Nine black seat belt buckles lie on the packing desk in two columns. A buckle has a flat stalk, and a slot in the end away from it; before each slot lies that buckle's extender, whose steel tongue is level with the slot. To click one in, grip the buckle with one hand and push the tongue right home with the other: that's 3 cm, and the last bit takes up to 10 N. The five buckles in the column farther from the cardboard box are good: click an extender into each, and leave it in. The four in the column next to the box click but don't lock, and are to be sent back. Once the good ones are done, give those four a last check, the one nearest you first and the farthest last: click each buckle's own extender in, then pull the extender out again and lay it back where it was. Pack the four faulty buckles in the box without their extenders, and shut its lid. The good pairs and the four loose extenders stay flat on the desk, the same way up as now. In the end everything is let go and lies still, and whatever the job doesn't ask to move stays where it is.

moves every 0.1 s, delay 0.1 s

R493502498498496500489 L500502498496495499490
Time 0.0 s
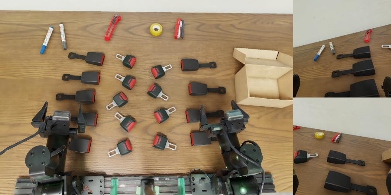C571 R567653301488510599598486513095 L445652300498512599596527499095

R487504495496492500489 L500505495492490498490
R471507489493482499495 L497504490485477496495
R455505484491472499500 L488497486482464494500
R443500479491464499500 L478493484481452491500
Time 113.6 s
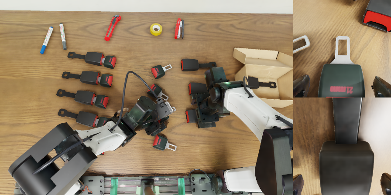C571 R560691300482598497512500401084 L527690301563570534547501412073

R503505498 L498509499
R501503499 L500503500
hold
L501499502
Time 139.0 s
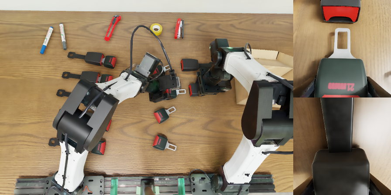C571 R566693327483598495507496400050 L537693325570571503507496400051

R499499502 L504499503503497503490
R499499502 L503499504503498504490
R499499502 L503499503503498504490
L503499503503498503490
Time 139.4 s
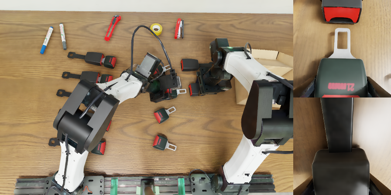C571 R566693328483598495508497400050 L537693325570572503509496400051

L502499503503499503490
L501499503502499502490
L501499502
L500498502
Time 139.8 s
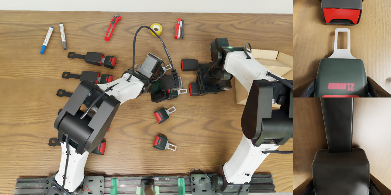C571 R566693328483598495509497400050 L538693325569573505509498400051

L499499502
L499499502
L499499501
L499499501
L499499501
L499499501
L499499501
L502499501
L504498502
L507498502
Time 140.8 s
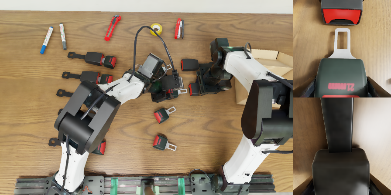C571 R566693328482598495509497400050 L538693325568573506510499400051

L510498502
L516498502501501497490
L522498502501502495490
L527498502500503494490
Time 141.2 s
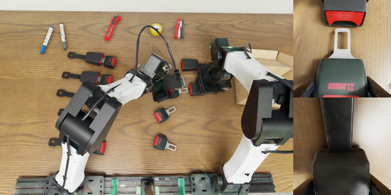C571 R566693328482598495509497400050 L540693326566575508512500401051

L528498501499503493490
R495500499500499501490 L527496500500504493490
R491499499500499503490 L527494499500504492490
R492499499500499503490 L522493499500504493490
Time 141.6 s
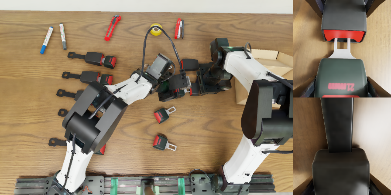C571 R566693328482598495509497400050 L545693326568573508511500401051

R493500499 L516495499499504494490
R493500498 L513495500500504494490
R493500498 L513495499500504494490
R493500498 L512495499500504494490
R493500498 L512495499500504494490
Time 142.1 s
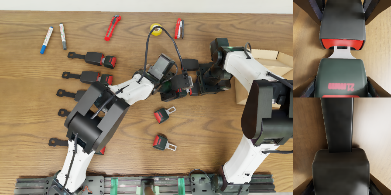C571 R565693328482598496509497400050 L547693327568573508511500401051

R494500498 L512494499500504495490
R493499498 L510494498500503495490
R492499498499499503490 L508494498500503496490
R493499498 L505494498500502497490
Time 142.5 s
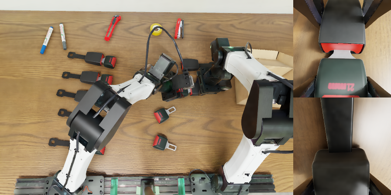C571 R566693328482598496508497400050 L549693327570571507510500400051

R494500499 L505494498500502498490
R494500499 L504494498
R494500499 L504494498
R494500499 L504494498
R494500499 L504494498
R495500499 L504494498
R495500499 L504494499
R495500499 L504495499
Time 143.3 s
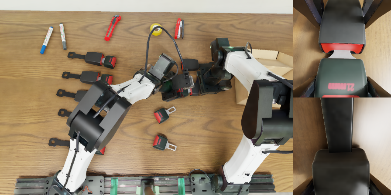C571 R566693328482598496508497400050 L549693327570571507510500400051

R495500499 L504495499
R496500499 L504495499
R496500499 L504495499
R496500499 L504495499
R496500499 L504495499
R496500499 L504495499
R496500499 L504495499
R496500499 L504495499
R504500500500500498490 L496500500499500502490
R512501501501501495490 L487504501498498507490
R511501502501501495490 L477504501499498506490
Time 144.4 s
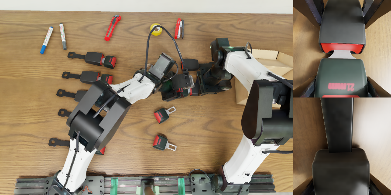C571 R566693328481598495508497400050 L549693327570571506510499400051

R512501502501501495490 L468505500501498505490
R513502501501501494490 L462503498502499504490
R514502502501501493490 L458502494502499503490
R519502502501502492490 L464502494501499504490
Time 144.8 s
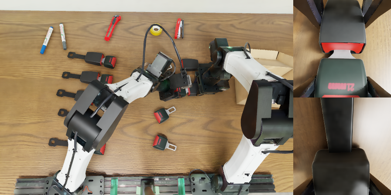C571 R563692327477597495509497401050 L545692326570572504509498400051

R525503502501503490490 L472503495500499504490
R526503502501503489490 L477503496500498505490
R526503502501502489490 L478503496500498505490
R523503502501502490490 L477503496500497505490
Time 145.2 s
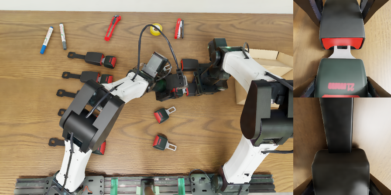C571 R562692327476597495510497401050 L543692326571571504507498400051

R518503501501501491490 L477504497500497505490
R512502500500500493490 L480504500501497505490
R508501499500500495490 L487504501501497504490
R503501498 L490509501500497504490
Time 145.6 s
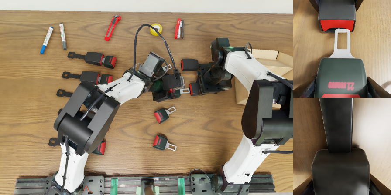C571 R566693328483598496508497400050 L540690325570571504507499400051

R503501498 L492512501499497505490
R503501498 L494510502500498504490
R503501498 L496507502500498503490
R503501498 L498506501
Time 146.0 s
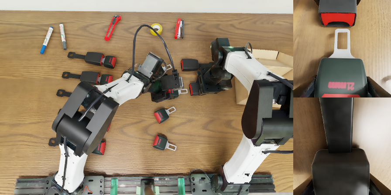C571 R566693328483598496508497400050 L538691325568573505508499400051

R503501498 L499505500
R502501498 L499505499
R501501498 L500504499
R500501498 L500504499
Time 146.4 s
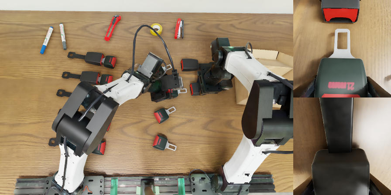C571 R567693328484599496508498400050 L538692325567574506509500400051

R500501498 L500503499
R500501498 L500503499
R500501498 L500503499
R499501498 L500503499
R499501498 L500503499
R499501499 L500503499
R499501499 L500503499
L500503499
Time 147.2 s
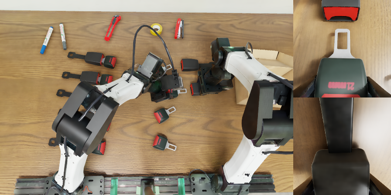C571 R567693328485599496508498400050 L537692325567574506509500400051

hold
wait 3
R499493499 L497499500500504499490
R499486499 L493499500500508499490
R499466501 L485497500500519499490
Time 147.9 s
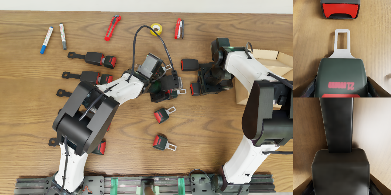C571 R568693328485599496508497400050 L537693325567574505508498400051

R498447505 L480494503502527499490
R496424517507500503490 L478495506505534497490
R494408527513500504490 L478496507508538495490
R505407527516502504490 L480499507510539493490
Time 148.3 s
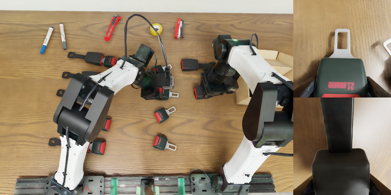C571 R569682322488598484508485402050 L528692324564575482487488402051

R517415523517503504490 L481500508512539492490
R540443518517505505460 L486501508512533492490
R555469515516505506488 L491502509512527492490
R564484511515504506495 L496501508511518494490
